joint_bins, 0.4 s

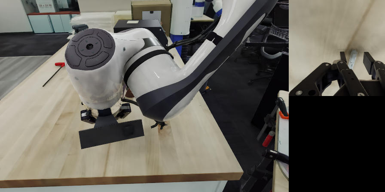R joints 46 41 -9 -96 -37 136 108, 605 360 18, 39 -34 -86, 66 76 0, 36. Camera 277 619 385, 48 -67 -56, -82 -57 -2

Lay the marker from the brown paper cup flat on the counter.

132 106 130 122 133 111 119 152
